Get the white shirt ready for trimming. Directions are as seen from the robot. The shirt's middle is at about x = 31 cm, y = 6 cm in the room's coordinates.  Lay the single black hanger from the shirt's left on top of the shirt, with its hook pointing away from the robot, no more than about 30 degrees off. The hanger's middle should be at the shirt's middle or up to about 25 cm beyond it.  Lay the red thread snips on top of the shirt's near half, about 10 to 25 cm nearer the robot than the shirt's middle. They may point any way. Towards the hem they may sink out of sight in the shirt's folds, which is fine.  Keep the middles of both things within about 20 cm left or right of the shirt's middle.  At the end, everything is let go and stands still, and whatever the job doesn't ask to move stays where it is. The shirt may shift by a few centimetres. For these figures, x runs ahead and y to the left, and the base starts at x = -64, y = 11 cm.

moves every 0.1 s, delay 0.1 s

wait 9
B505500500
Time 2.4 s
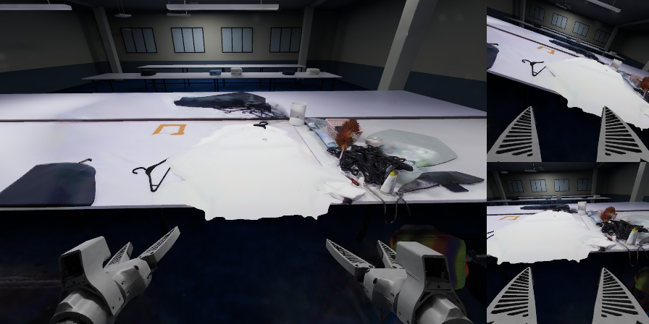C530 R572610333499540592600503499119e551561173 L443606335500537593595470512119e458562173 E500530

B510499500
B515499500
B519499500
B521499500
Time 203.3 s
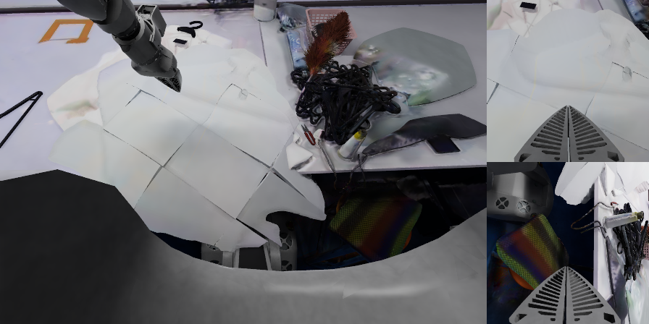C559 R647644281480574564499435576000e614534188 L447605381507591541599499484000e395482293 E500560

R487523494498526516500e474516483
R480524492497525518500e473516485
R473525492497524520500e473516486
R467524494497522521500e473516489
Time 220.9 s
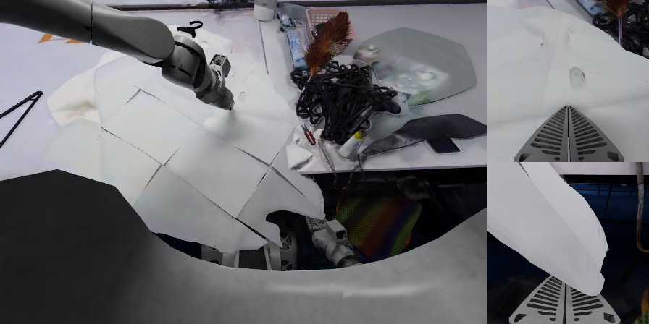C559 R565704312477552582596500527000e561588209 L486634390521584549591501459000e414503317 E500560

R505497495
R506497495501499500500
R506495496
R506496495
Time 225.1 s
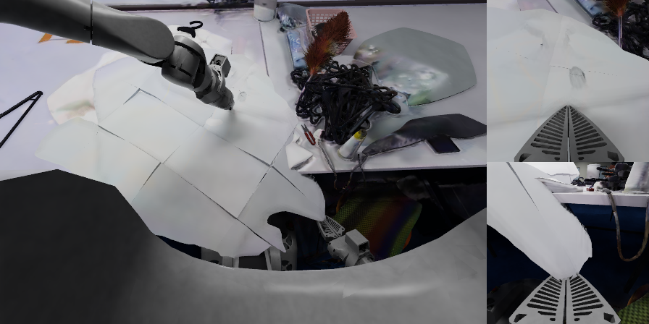C559 R571692304469545584594501534000e567585204 L486634390521584549591501459000e414503317 E500560

R504500496
R504500497
R504500497
R504500497
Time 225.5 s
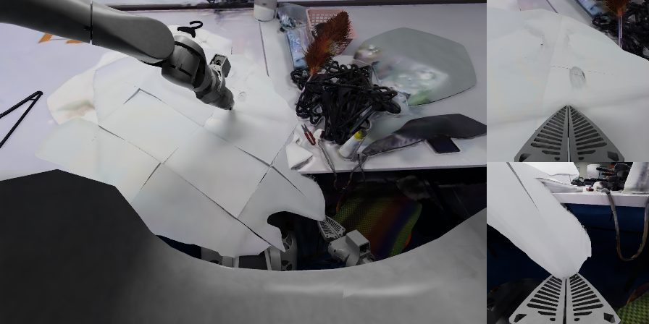C559 R572692304469545584594501534000e568585204 L486634390521584549591501459000e414503317 E500560

R502500498
hold
hold
hold
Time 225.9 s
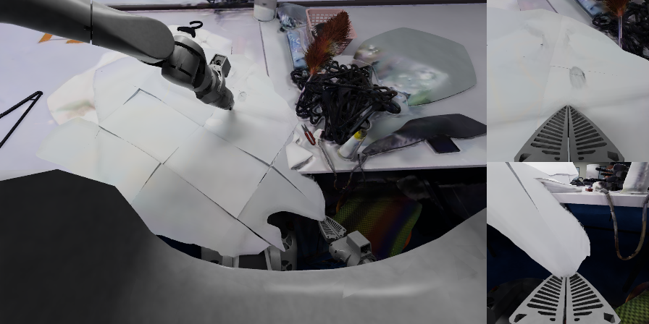C559 R572692303470545584594500534000e568584203 L486634390521584549591501459000e414503317 E500560

hold
hold
hold
hold
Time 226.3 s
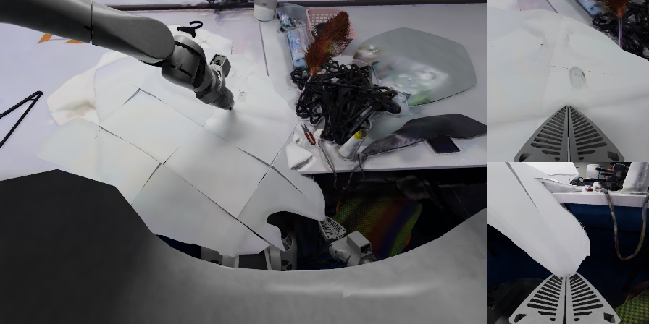C559 R572692303470545584594500534000e568584203 L486634390521584549591501459000e413503317 E500560

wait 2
R499501503 L500496501
R497502506 L500492501
R494505509 L500488501
R491506513 L500486502
R490505517 L501486502
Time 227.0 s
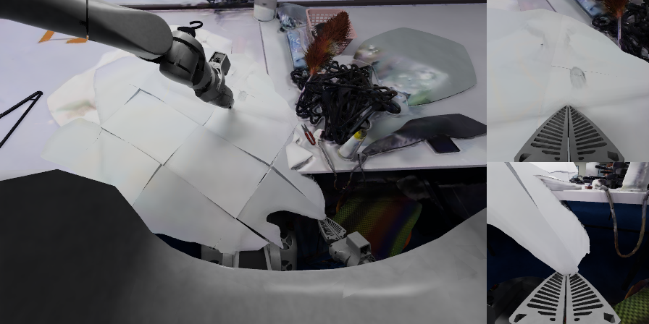C559 R572694303470546583594500533000e567585204 L486631389521585549591501459000e413501316 E500560

R490502518 L500487502
R490501517 L500489502
R491500516 L500491503
R492499515 L501493502
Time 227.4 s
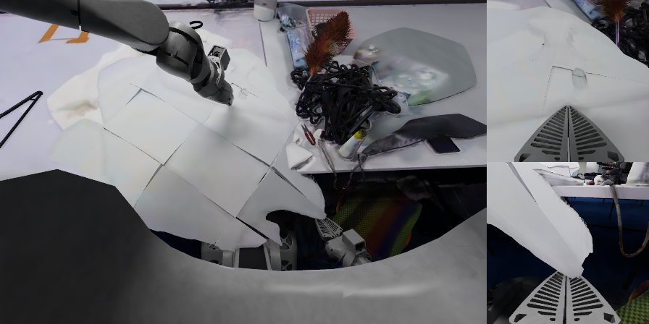C559 R571696305471547583594501533000e567586205 L486628389521585549591501459000e412499315 E500560

R492499515 L501493502
R492499515 L501492502
R492498515 L500492502
R492498515 L500493502
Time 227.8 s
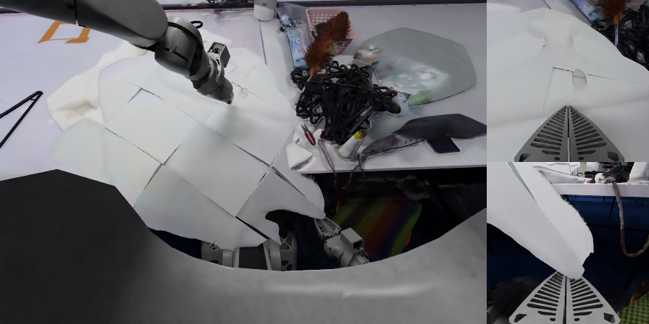C559 R570696306471547583594501533000e566586206 L486626390521585549591501459000e412498315 E500560

R493497514 L501495502
R493497513 L501497502
R493496512 L501498502e497503499
R494496513503499500500 L501498501
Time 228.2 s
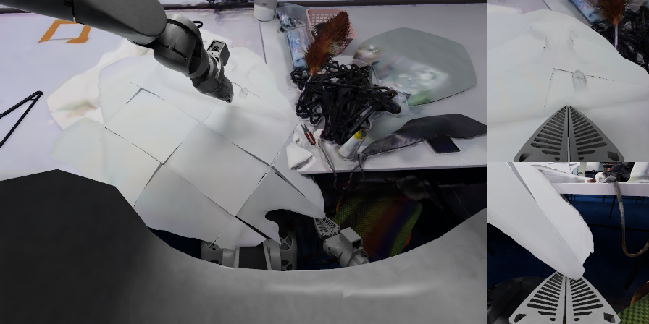C559 R570697306471547583594501533000e566587207 L486625390521584549591501459000e411498315 E500560

R494496512503499500500
R494496513
R495495510 L500499502
R495495509 L500499502
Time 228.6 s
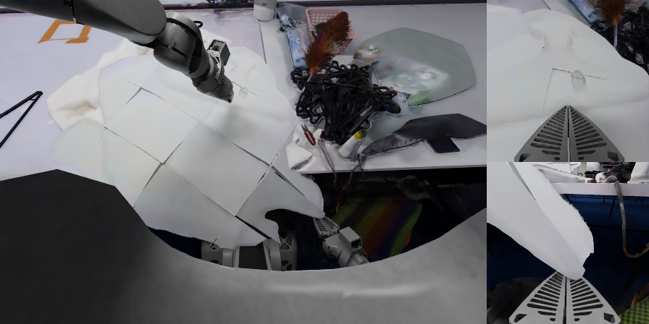C559 R570697307471546584594500533000e566587208 L486625390521585549591501459000e411498315 E500560

R495493509
R496491509503498501500
R500500500500500500500
R500500500
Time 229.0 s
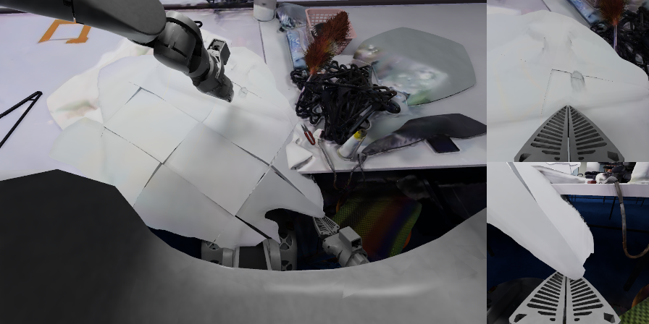C559 R569697307470546584594500533000e566587208 L486624390521584549591501459000e411498314 E500560

R500500502
R499498501
R499498500
R499498500
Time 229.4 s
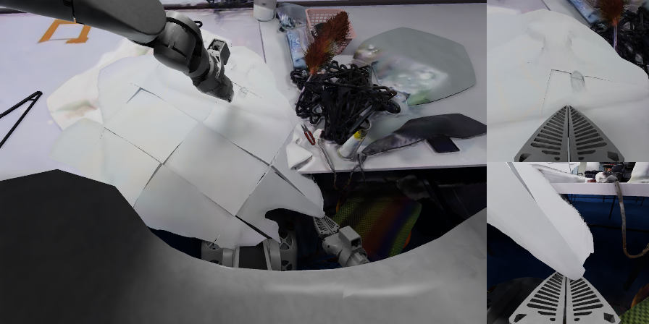C559 R570697307471547583594500533000e566587208 L486624390521584549591501459000e411498314 E500560

R500497499501499501500
R501495498502499501500
R502495497
R503496499502499500500
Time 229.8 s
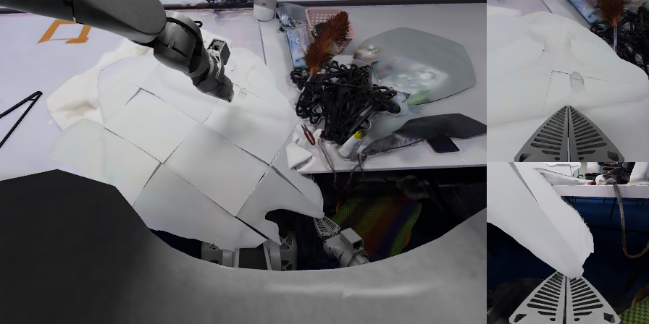C559 R570696306470545584594501534000e567587208 L486624390521584549591501459000e411498314 E500560

R503497501
R504497502
R505495504502500500500
R505494502503499500500
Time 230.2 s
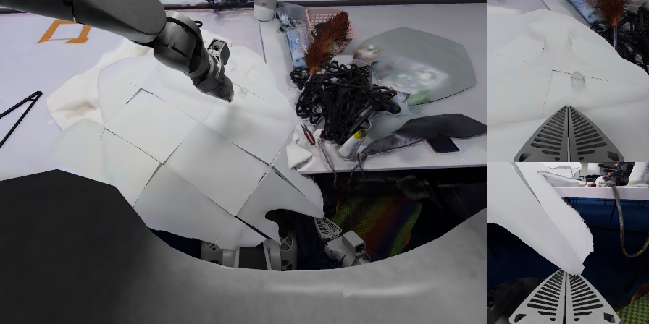C559 R570695304469545584594501535000e567587208 L486624390521584549591501459000e411498314 E500560

R505495502
R504496505
R503497505
R502498505
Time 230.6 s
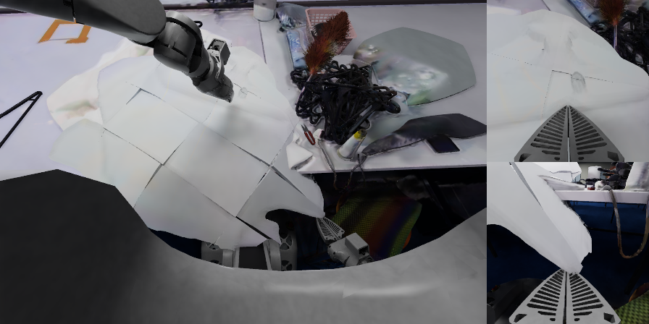C559 R571694303468543584593500535000e568588209 L486624390521584549591501459000e411498314 E500560

R502498505
R502498505
R502498505
R501499505
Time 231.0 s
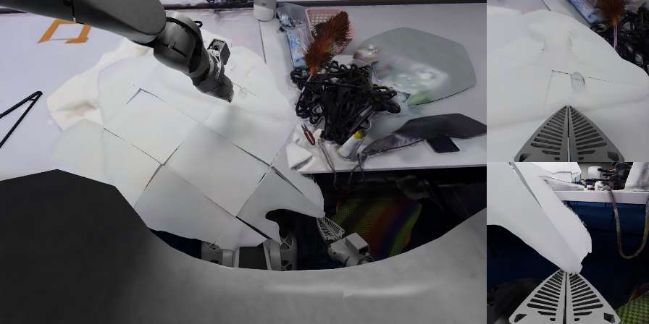C559 R572694303468543584593500536000e568588209 L486624390521584549591501459000e411498314 E500560

R501499504
R500499504
R500499503
R501497501501500500500
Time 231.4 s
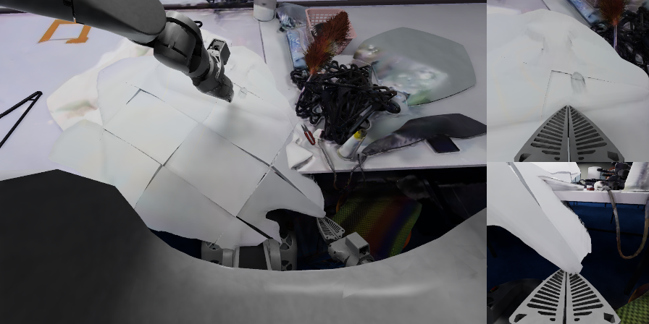C559 R572694304468543584594500535000e568588210 L486624390521584549591501459000e411498314 E500560

R502495499502499501500
R502495498
R503496499502499500500
R502497499
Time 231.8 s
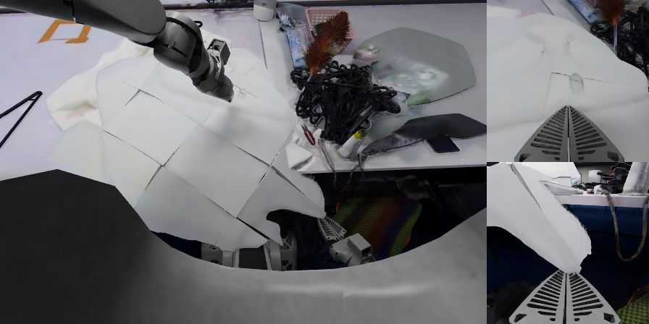C559 R572692303467541585593500536000e569588211 L486624390521584549591501459000e411498314 E500560

R502497499
R503497498501500501500
R503495496
R503496497502499500500
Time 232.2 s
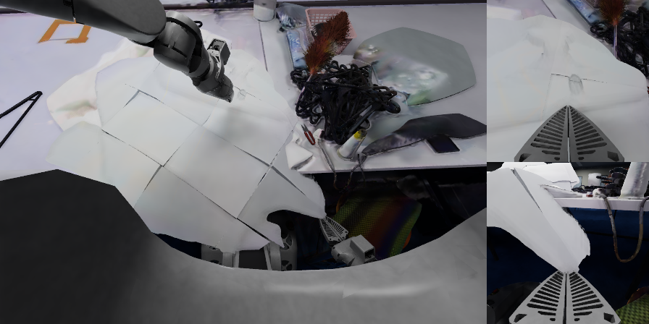C560 R573693299467539586593500536000e568591208 L487626387522584549591501458000e411500312 E500560

R502497498
hold
hold
hold
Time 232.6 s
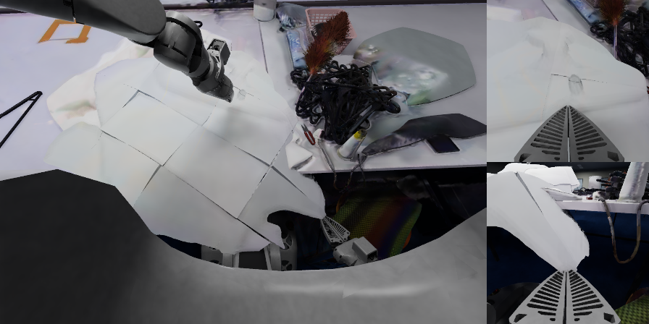C560 R574692298466538586593500537000e569591210 L487626387522584549591501458000e411500312 E500560

hold
R501498500
R501496500501500501500
R500500500500500500500
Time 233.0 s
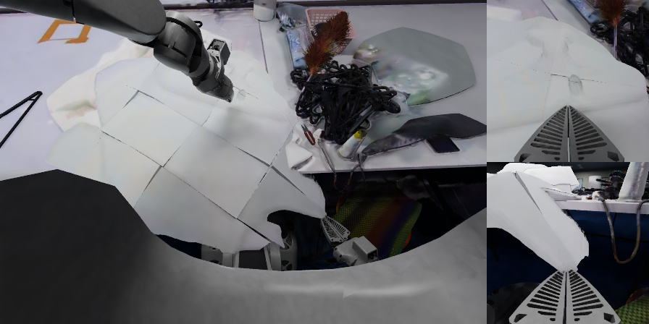C560 R574692298466538586593500537000e569591210 L487626387522584549591501458000e411500312 E500560

R500500500
hold
R500498497
R500497495
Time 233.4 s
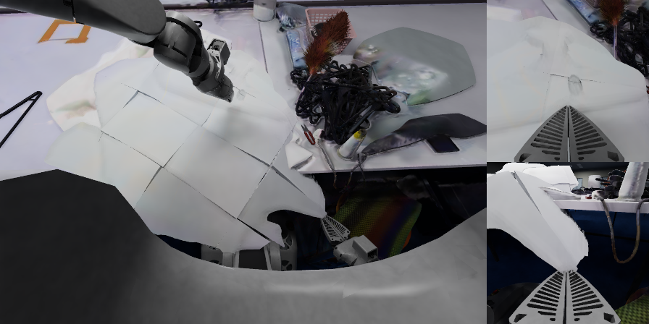C560 R574692299466538586593500536000e569591210 L487626387522584549591501458000e411500312 E500560

R500497495
R500498495
R500498495
R500498495
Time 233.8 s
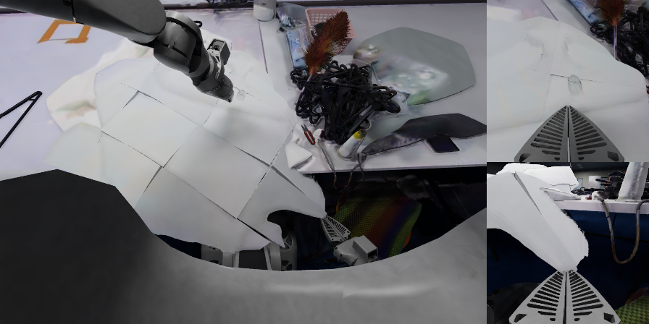C560 R574692298466538586593500537000e569591210 L487626387522584549591501458000e411500312 E500560

R500499496
R500499496e500501502
R500499496
R499500496
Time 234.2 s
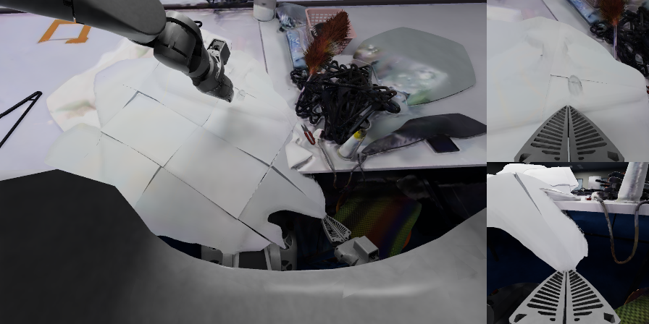C560 R575692298466538586593500536000e569591210 L487626387522584549591501458000e411500312 E500560

R498500496
R498500497
R498500497
R498500497
R498500496
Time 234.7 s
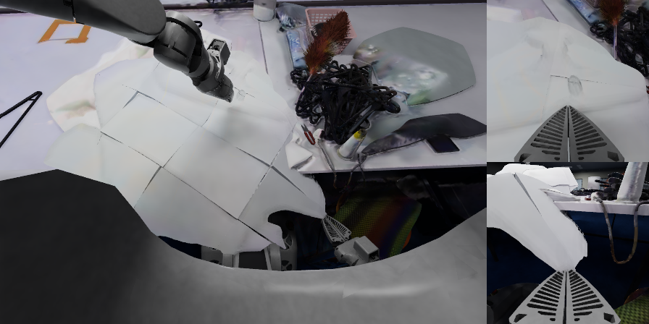C560 R575692298467538586593500536000e569591210 L487626387522584549591501458000e411500312 E500560

R498500496
R498500496
R498500496
R499498495501500501500
R499496493
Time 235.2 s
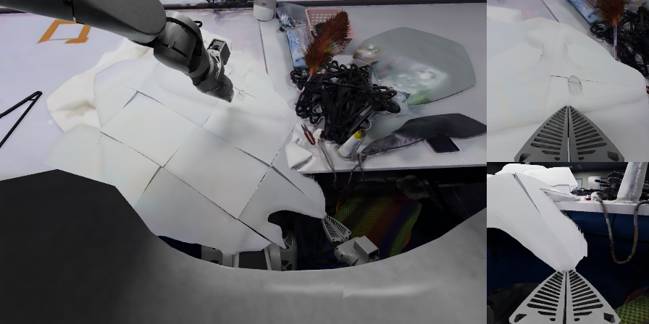C560 R575691298467538586593500536000e569591210 L487626387522584549591501458000e411500312 E500560

R499498497501500501500
R499497498502500501500e498506515
R499497498
R499497500502501501500
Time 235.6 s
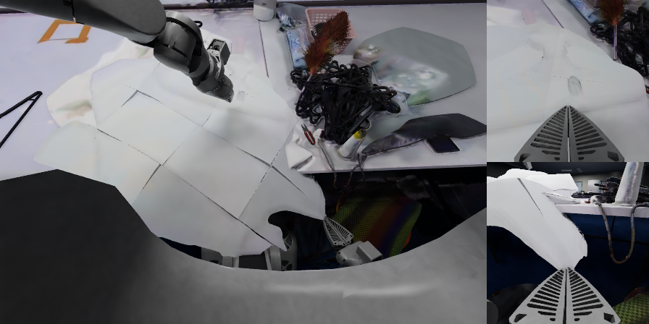C560 R575690295466536587593500536000e568593213 L487626387522584549591501458000e411500312 E500560

R499496499e499507521
R499496500503500501500
R495497501503501502500e502506523
R495496504e503503514
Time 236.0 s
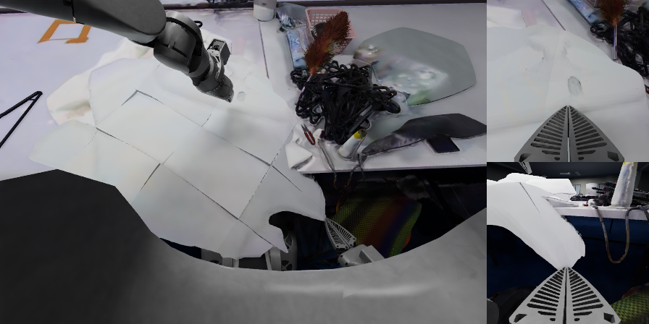C560 R576689293468533589594500534000e568595220 L487626387522584549591501458000e411500312 E500560

R499495501503498500500e502502508
R499495501
R496498503
R496499504
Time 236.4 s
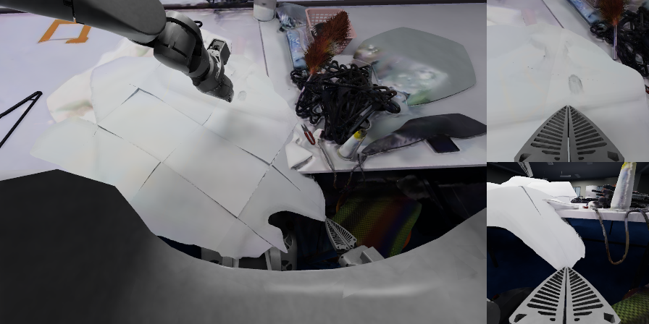C560 R576688293467532589594500535000e569596225 L487626387522584549591501458000e411500313 E500560

R497499504e497500497
R497499504e497499496
R496499504e497499496
R496499503e497499496
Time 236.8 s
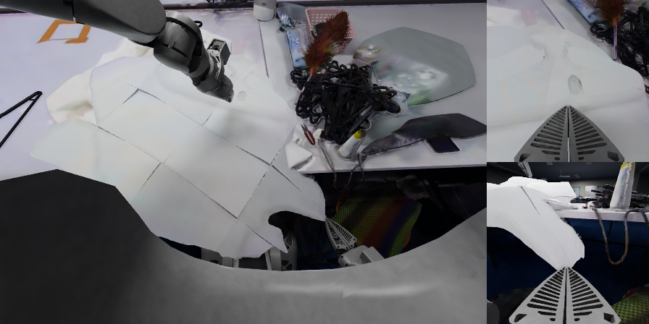C560 R576688293467532589594500535000e569596226 L487626387522584549591501458000e411500313 E500560

R497499504e497499495
R497499503e497499495
R497499503e497499494
R497499503e497499494
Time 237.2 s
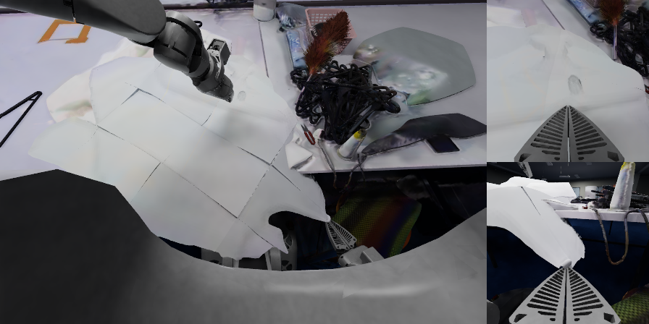C560 R576688293467532589594500535000e569596226 L487626387522584549591501458000e411500313 E500560

R497499503e497499494
R497502504499500500500
R496505505498500499500
R495512507494501498500
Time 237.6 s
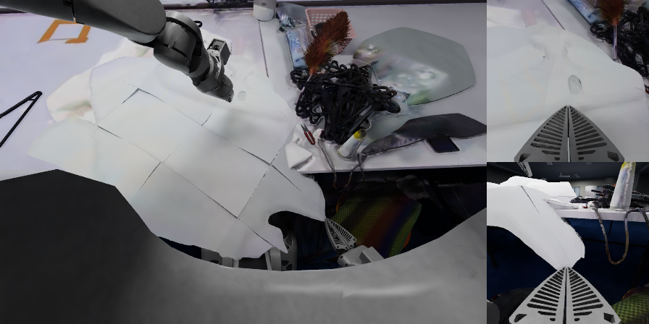C560 R576688293467532589594500534000e569596227 L487626387522584549591501458000e411500313 E500560

R493517507491501497500e467484440
R490520509490501497500e456481425
R486525507488501495500e451479416
R483531507486501494500e452477418
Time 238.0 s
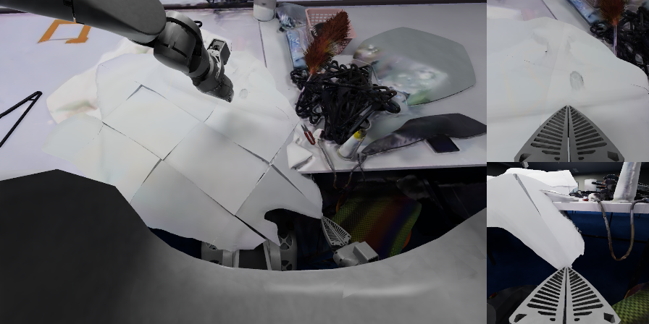C560 R573694296469537588594501533000e565597231 L487626387522584549591501458000e411500312 E500560

R481533509485501493500e454476421
R483534519487499492500e466480431
R490530534491498490500e484484441
R496525549496498491500e500489455
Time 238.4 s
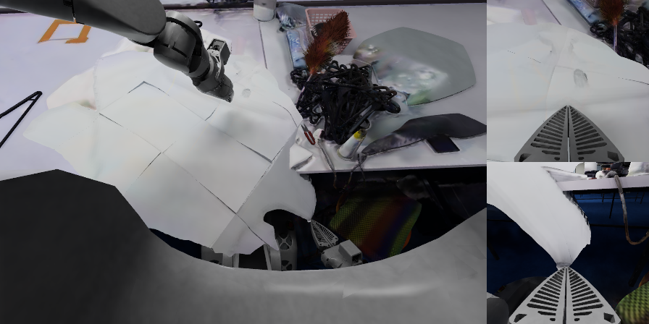C560 R566702295470546584595505531000e556597229 L487626387522584549591501458000e411500313 E500560

R494522556499498493500e513495472
R493515552500499495500e514496478
R491509543e508497485
R492500526e499495484
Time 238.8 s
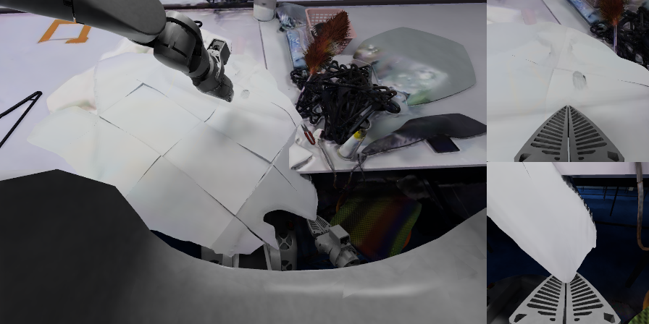C560 R565707309473549583595499532000e555595222 L487626387522584549591501458000e411500312 E500560

R494492510
R493494498
R495497495e492495486
R495500495497499500500e494495485
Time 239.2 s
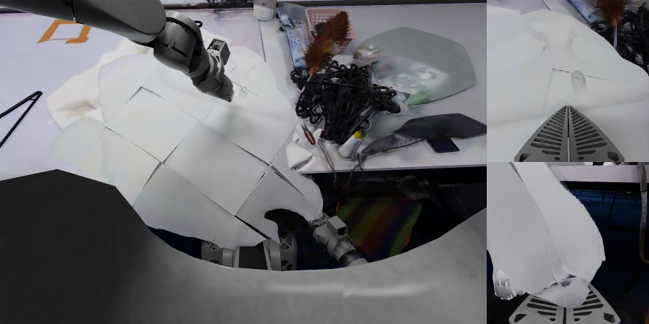C560 R565704313473547584595499531000e555594219 L487626387522584549591501458000e411500313 E500560

R494501493496499500500e491495488
R495501493496499500500e489496489
R495501493496499500500e489496489
R495501493496499500500e489496489
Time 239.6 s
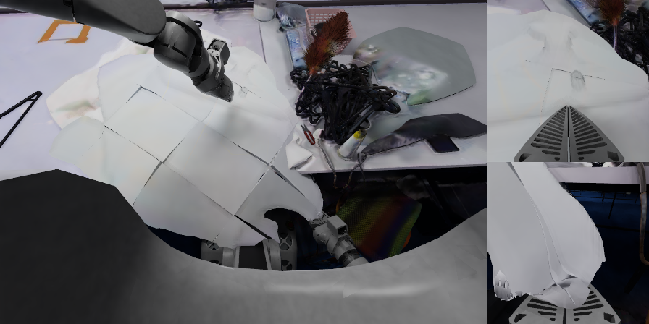C560 R565704313473547584595499531000e556594218 L487626387522584549591501458000e411500313 E500560

R495501493496499500500e489496489
R495501493496499500500e489496489
R495501493496499500500e489496489
R495502493499499500500 L508497501501502500500
R495502493 L516494501501504499500
R495502493 L534497494502506499500
R495502492 L547501487502508499500
R495503492 L555509477502508499500
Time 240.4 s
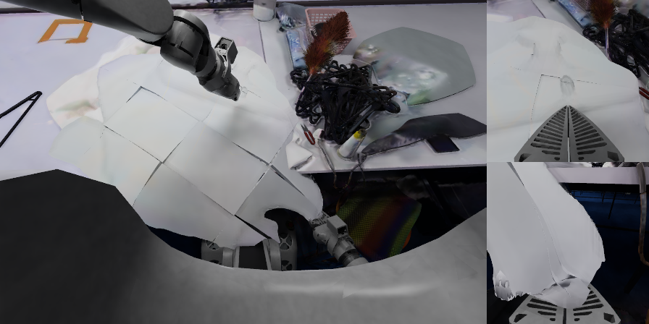C560 R565704314473547584595499531000e556594218 L495625386525583549588501453000e414501314 E500560

R495503492 L555515473502508499500e520524515
R495502492 L548517474501507498500e517525512
R495502492 L538519475499505499500
R495503492 L526511484500503499500
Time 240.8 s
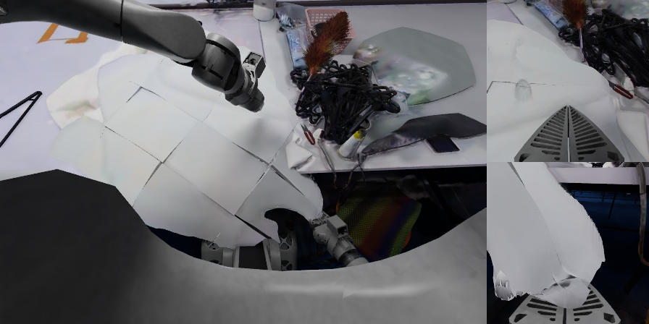C560 R565704314473547584595498531000e556594218 L516630376531582548583501444000e422508319 E500560

R495503492 L518505491500502499500
R495503492 L508502497
R495503492 L504500500
R495503492
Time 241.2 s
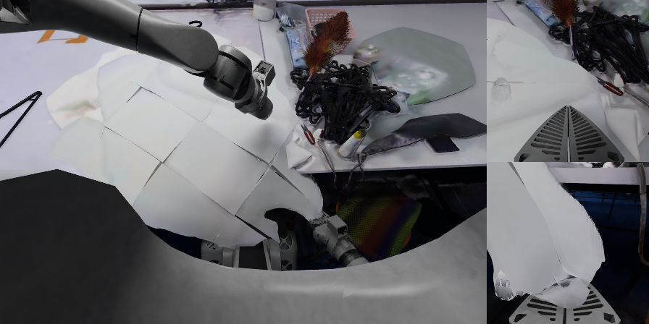C560 R565704314473547584595498532000e556594218 L520632374533581548582501443000e425510321 E500560

R495503492
R495503492
R495503492
R495503492
R495503492
R495503492
R495503492 L500503500
R495503492 L500505500
R495503492 L499506500
R495503492 L499506500
R495503492 L499506500
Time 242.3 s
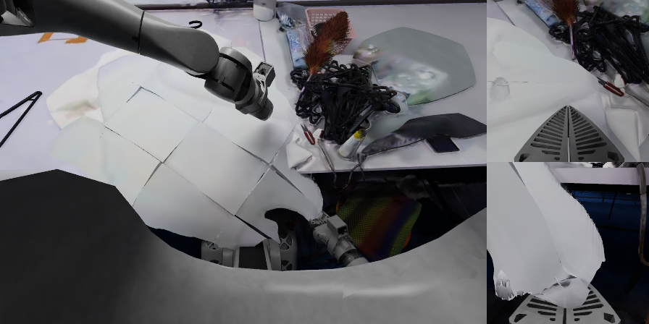C560 R565704314473547584595498532000e556594218 L520633374533581548582500443000e426511321 E500560

R495503492 L500506500
R495503492 L500507500
R495503492 L500507499
R495503492 L499507499
